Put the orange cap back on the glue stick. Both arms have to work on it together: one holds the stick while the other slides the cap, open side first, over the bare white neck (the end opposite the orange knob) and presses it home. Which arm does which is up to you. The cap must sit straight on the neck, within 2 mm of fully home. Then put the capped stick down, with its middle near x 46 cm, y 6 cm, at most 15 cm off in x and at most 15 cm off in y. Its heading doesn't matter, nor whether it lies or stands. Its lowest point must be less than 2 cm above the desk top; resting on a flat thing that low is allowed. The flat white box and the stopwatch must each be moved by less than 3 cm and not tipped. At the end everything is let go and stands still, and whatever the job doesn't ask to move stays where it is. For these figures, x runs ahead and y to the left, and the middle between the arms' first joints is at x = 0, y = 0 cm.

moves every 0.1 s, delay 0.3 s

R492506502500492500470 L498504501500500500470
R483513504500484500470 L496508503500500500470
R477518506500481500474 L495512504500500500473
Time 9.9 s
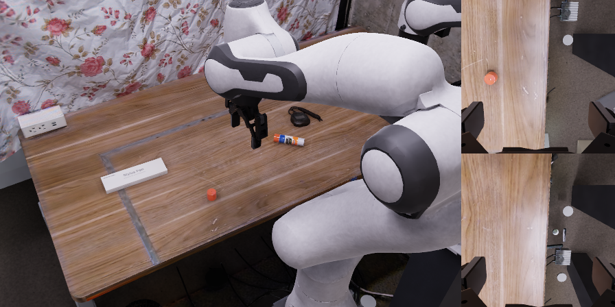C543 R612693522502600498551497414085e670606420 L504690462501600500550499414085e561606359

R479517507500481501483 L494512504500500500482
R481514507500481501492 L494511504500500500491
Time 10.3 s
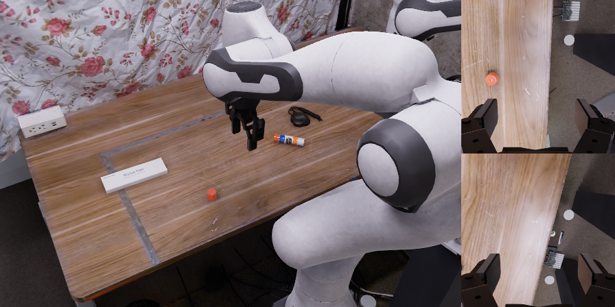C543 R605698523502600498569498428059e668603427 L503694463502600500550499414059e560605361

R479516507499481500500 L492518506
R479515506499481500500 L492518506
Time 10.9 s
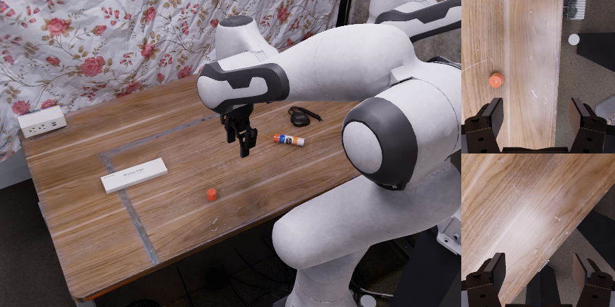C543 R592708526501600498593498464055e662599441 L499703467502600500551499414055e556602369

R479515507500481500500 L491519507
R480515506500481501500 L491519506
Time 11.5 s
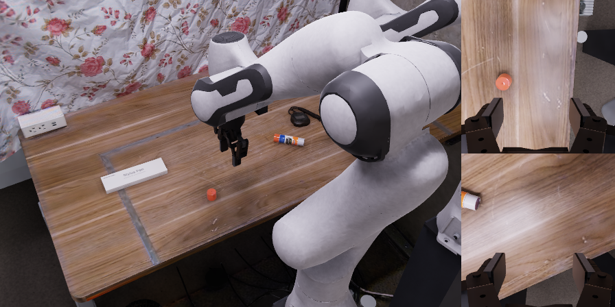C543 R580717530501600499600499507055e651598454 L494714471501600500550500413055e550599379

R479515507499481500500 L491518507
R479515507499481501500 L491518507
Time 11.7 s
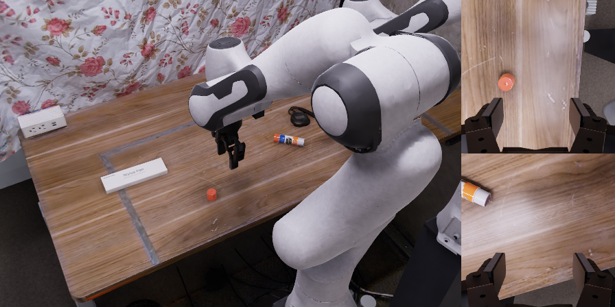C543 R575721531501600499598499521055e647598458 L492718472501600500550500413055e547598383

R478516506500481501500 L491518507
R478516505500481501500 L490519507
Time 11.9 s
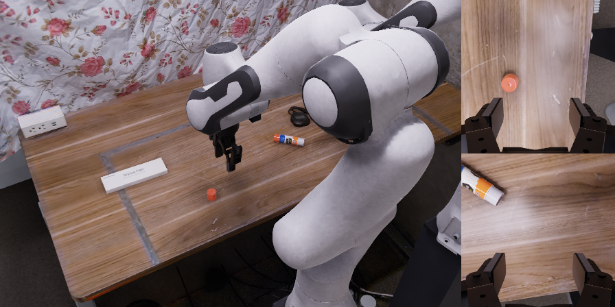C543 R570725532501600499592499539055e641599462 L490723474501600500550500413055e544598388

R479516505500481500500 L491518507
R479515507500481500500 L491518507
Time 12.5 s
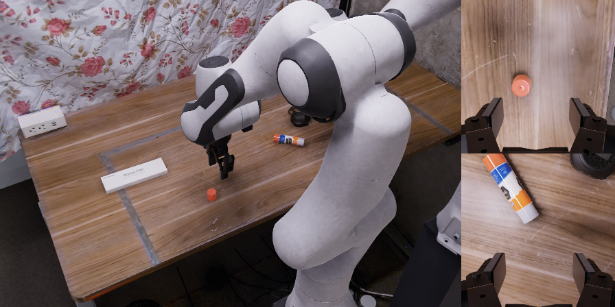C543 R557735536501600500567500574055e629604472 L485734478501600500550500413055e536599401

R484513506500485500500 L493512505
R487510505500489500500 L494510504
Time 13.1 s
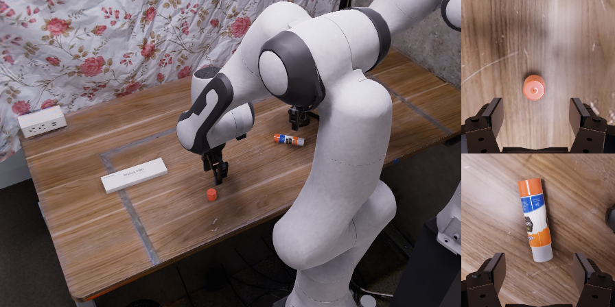C543 R548742538501600500542500591055e621609478 L482741480500600500549500413055e531601408

R493506503500494500500 L497506502
R494505502500494500500 L498504502
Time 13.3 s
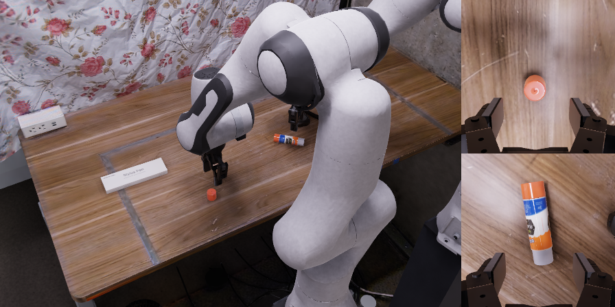C543 R546742538501600500537500593055e620610479 L482742481500600500549500413055e531601409

R494504503500495500500 L497504502
R495505503500496500500 L497505502
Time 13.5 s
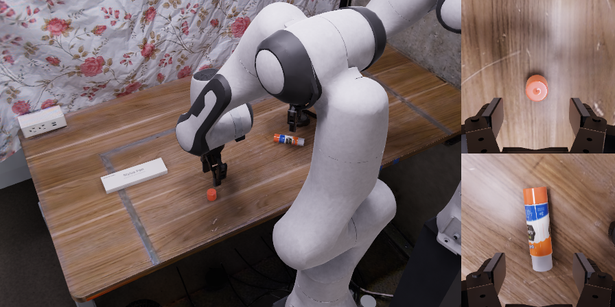C543 R545744539501600500534500594055e619611480 L482743481500600500549500413055e530602410

R497503502 L498504501
hold
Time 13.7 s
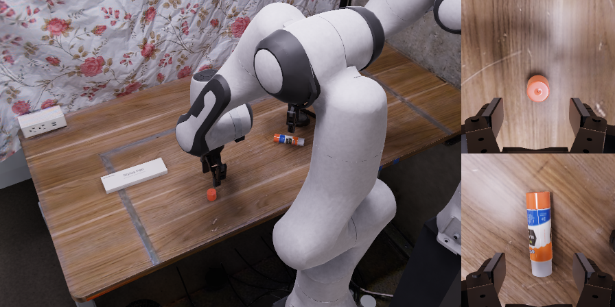C543 R544744539500600500530500595055e618611481 L481743481500600500549500413055e530602411

hold
hold
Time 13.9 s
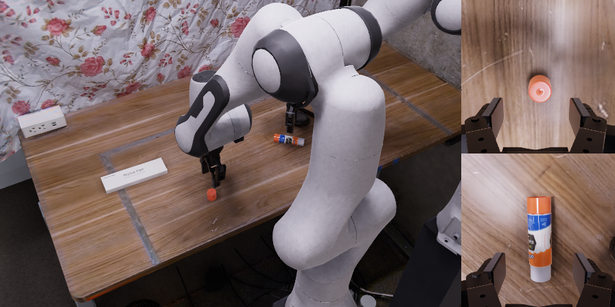C543 R543745539500600500528500596055e617612481 L481744482500600500549500413055e529602412

hold
R500510500500499500500 L500509498
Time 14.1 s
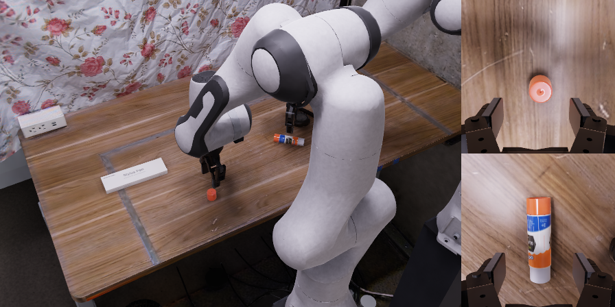C543 R543745539500600500528500596055e617612482 L481745482500600500549500413055e529602412

R499520500 L500519497
R499528501501499501500 L501527497
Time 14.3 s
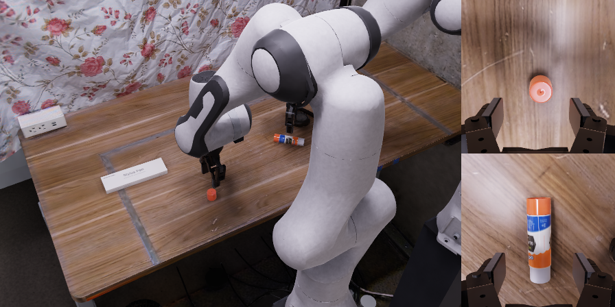C543 R543745539500600500527500596055e617612482 L481744482500600500549500413055e529602412

R499527502501498501500 L500527498
R499521501 L500521500
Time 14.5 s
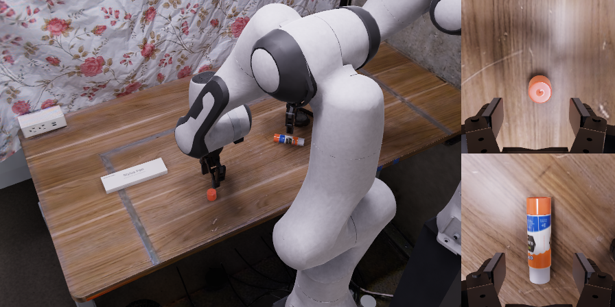C543 R543747539501600499527500596055e616613482 L481746481500600500549500413055e528603413

R499518500 L500519501
R499513501 L500514501
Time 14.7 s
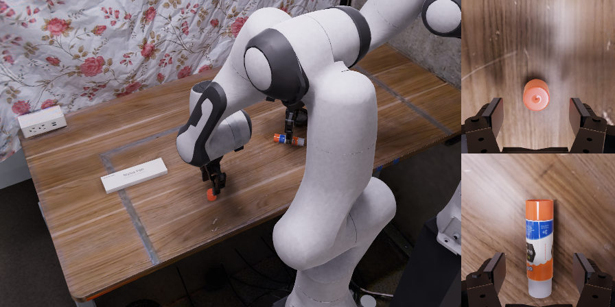C543 R543755540500600500525500597055e614616485 L481753480500600500549500413055e525605418

R499509501 L500509501
R499503501500501500460 L500503501500500500460
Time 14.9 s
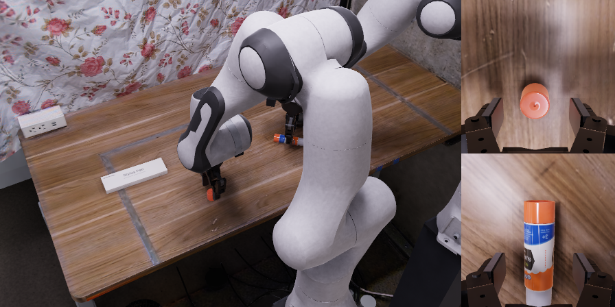C543 R543758539500600500525500597055e612618487 L481757480500600500549500413055e523607421

R499501501500501500460 L500502501500500499460
R500502500500500500460 L501502501500500499460
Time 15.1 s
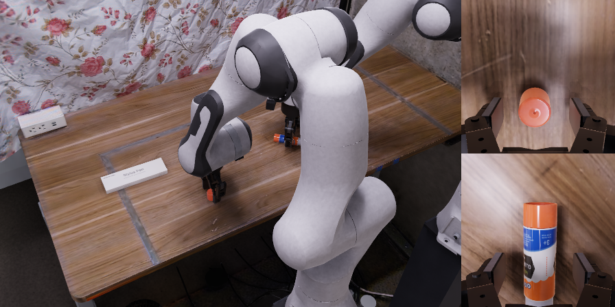C543 R543760539500600500525500597055e611619487 L481759480500600500549500413055e522608422

R500502500500500500460 L500502501500500500460
R500502500500500500467 L500501501500500500467
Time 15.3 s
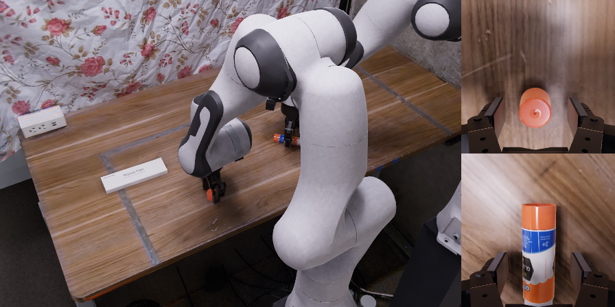C543 R543760540500600500525500597042e611619488 L481759480500600500549500413043e522608423

R500502500500500500475 L500502501500500500475
R500494500499502500475 L501493501500500500475
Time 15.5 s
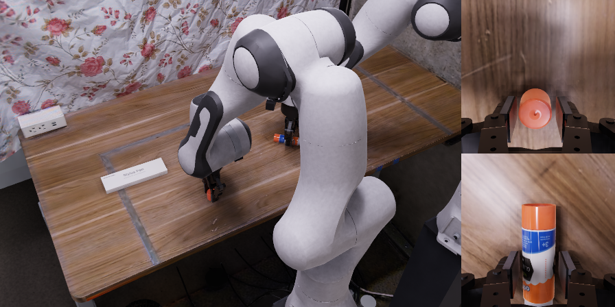C543 R543760540500600500525500597025e611619488 L481759480500600500549500413025e522608423

R499486499499503500475 L502485502501500499475
R498483498497510502490 L505480503503500498490
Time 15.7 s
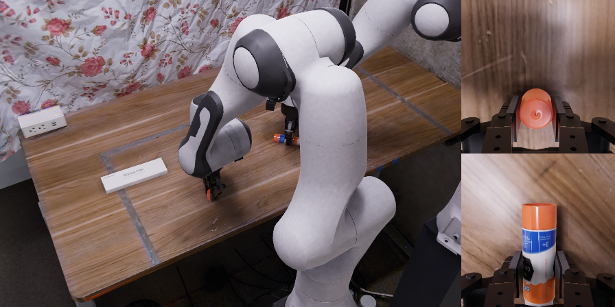C543 R543760540500600500525500597025e611619488 L481759480500600500549500413025e522608423

R498485496495516504490 L508483504504500496490
R500492496493517504490 L509488503505500495490
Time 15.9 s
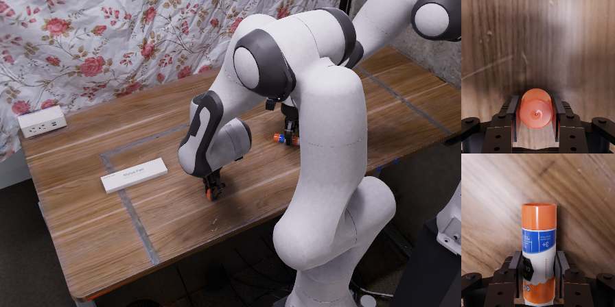C543 R543760540500600500527500596025e612619487 L481758481500600500549500413025e523607422

R500493497493517503490 L508487505505500495490
R497490496493517503490 L508485506506500495490
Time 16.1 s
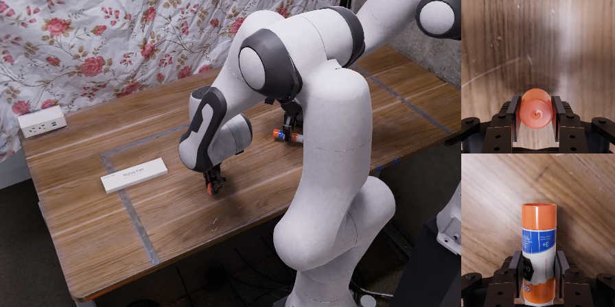C543 R542756539498600498536503593025e613617487 L482754482502600503549501413025e524606419

R496489495493517503490 L509485506505500495490
R497491494492517503490 L511487507505500495490
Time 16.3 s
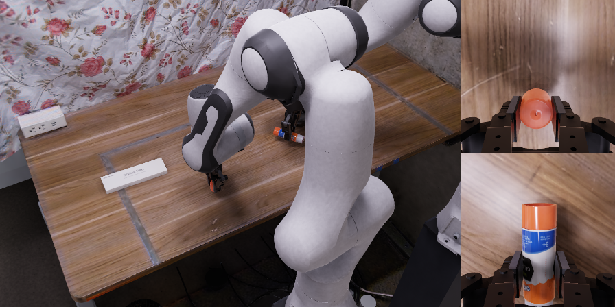C543 R542755539494600493547508588025e615617487 L483752483506600506549502413025e526605417

R497492495492517502490 L511487508506500496490
R496491494492517502490 L512487509506500495490
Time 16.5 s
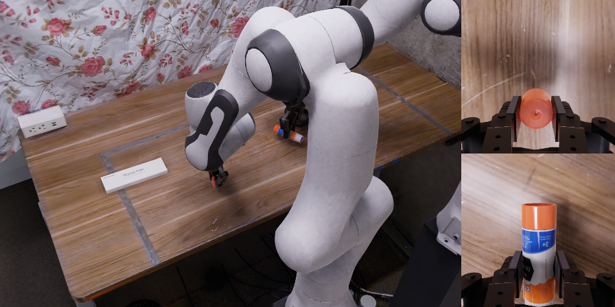C543 R541753538491599490558514580025e616616487 L485748484509599510550504413025e527603414

R495491494492517502490 L512488508506500495490
R495492493491517501490 L512488509506501495490
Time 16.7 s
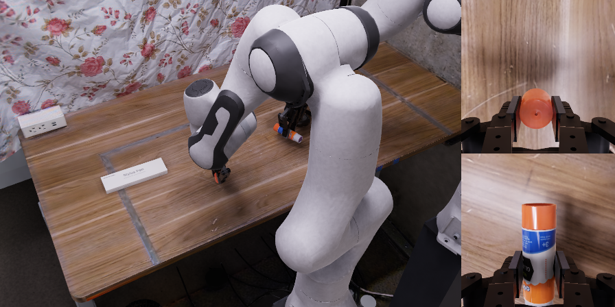C543 R541751538488598486568519571025e617615487 L487746486512598513550506413025e529603413

R496493493491516501490 L512488510506500495490
R494493493491516501490 L513489509506500495490
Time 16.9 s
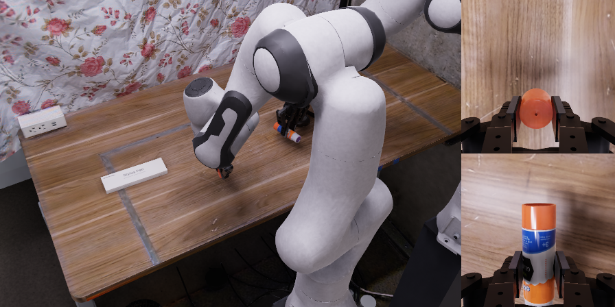C543 R540749536483597481578525557025e618615487 L490743488516597518550508414025e530602411

R494493493490517500490 L512489510506500495490
R495494493490516500490 L512490510506500495490
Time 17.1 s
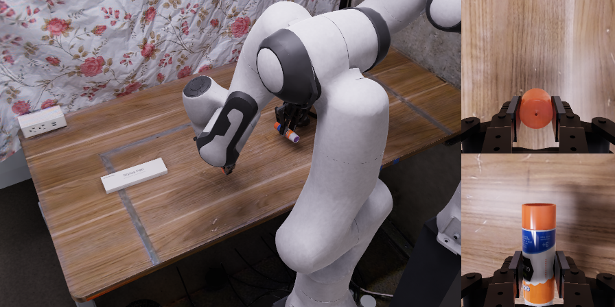C543 R539749535481596478583527549025e618615487 L492741490519596522550510414025e531601410

R493494494490516500490 L513490510506500495490
R494495493490516499490 L513490510506500496490
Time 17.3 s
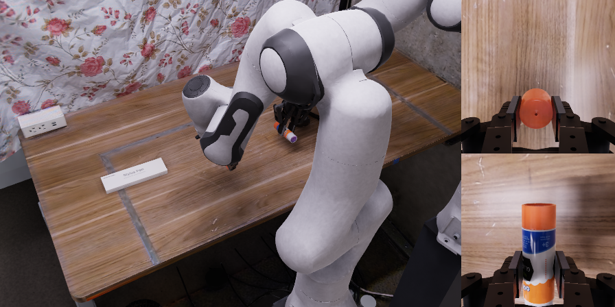C543 R538748534478594474588530536025e618615487 L494738492522594525551511414025e532601409

R493495492489516499490 L514490510506500496490
R493495493489515499490 L513490510506500495490
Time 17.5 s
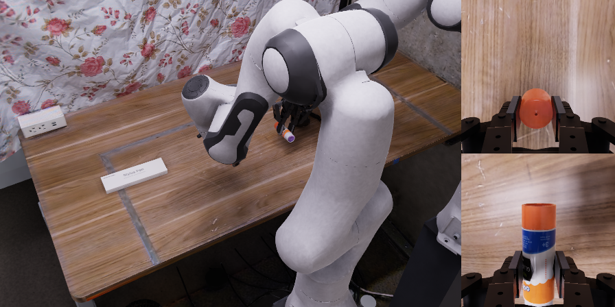C543 R537746533474592470593533519025e619615488 L497736494526592530551513415025e534600408

R494496493489515499490 L513490510506500495490
R493496493489515498490 L512490510506500495490
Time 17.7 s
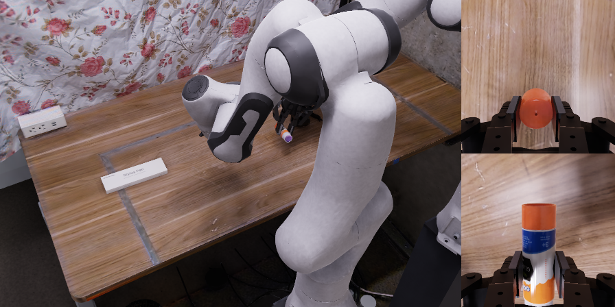C543 R536746532472590467594532508025e619615488 L500734496528590533552515416025e534600407

R492496492489515498490 L513490511506500495490
R493496492488515497490 L513491511506500495490
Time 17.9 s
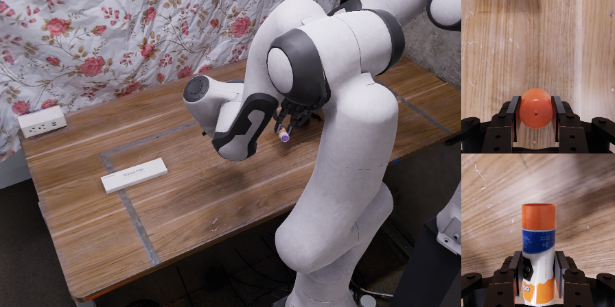C543 R535745530469588463595531495025e619615489 L502732498532587537552516416025e535600406

R494496493488514497490 L513490511506500496490
R494496494488514497490 L513490510506500496490
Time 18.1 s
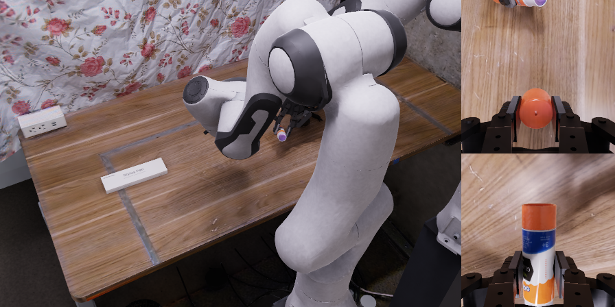C543 R533744529466585460594529482025e619615489 L505730500535585540553518417025e536600406

R492496494488514497490 L513490509505500496490
R495497495493508499490 L507495504503500497490
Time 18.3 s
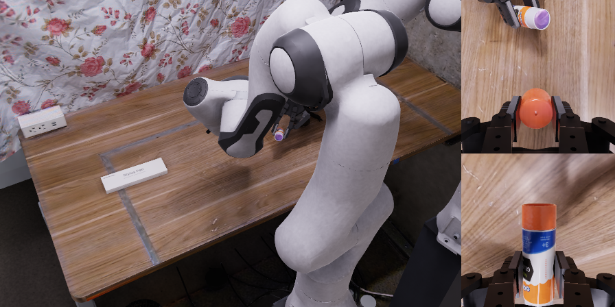C543 R532744527463582456591523466025e619616490 L508728503538581544554520418025e536600405

R496497496494506499490 L506495504503500498490
R496496496492508498490 L506494506503500498490
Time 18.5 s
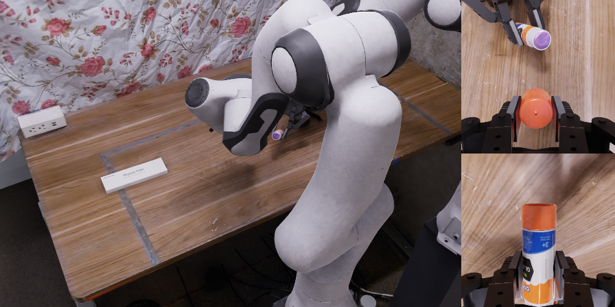C543 R531743526461579453588518457025e619616490 L510726505540579547554521418025e537600405

R496496495491508498490 L507493506504500497490
R496498498495505499490 L504496504
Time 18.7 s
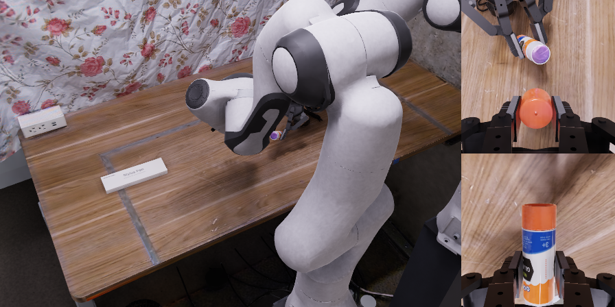C543 R530743525459578452586515451025e619617491 L512725505542577548554521419025e537600405

R497497498497504499490 L503498502
R497496497495505498490 L504497502502500499490
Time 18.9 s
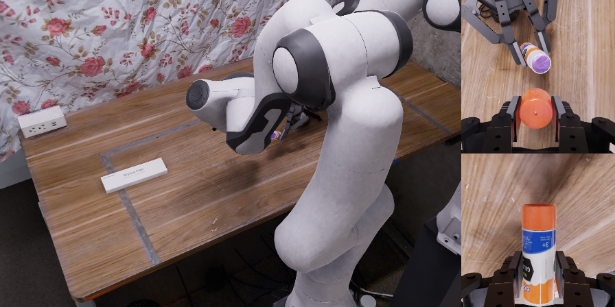C543 R530743524458575450583510445025e619617491 L513724507543575550555522419025e537599405

R497496497494505498490 L505495504502500498490
R497496497494505499490 L506495504503500498490
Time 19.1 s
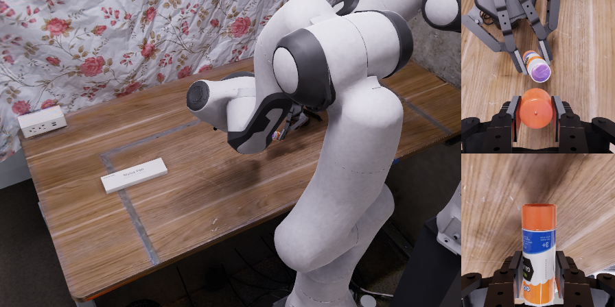C543 R529742524457574449581507442025e619617492 L514723507544574551555523420025e537599404

R497497498495505499490 L504496503
R498498498497503500490 L503498502
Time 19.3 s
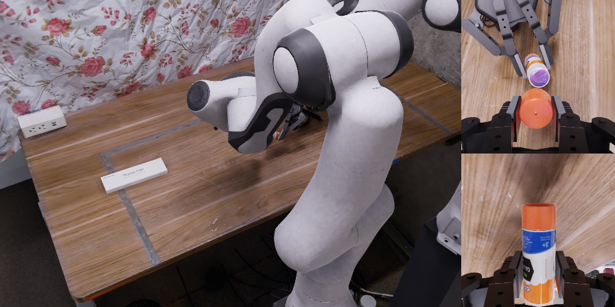C543 R529742523456573448579504439025e619617492 L515723508545573552555523420025e537599404

R499498499
hold
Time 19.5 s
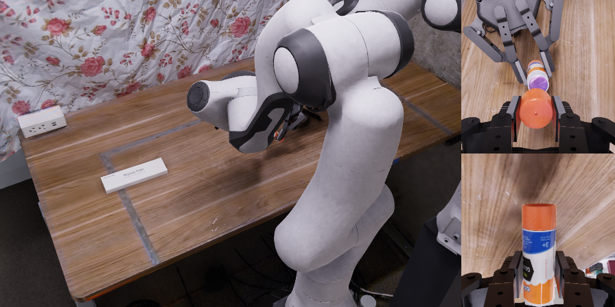C543 R528741523455571446577501436025e619617492 L515722509546571553555524420025e537599404

hold
L503506503
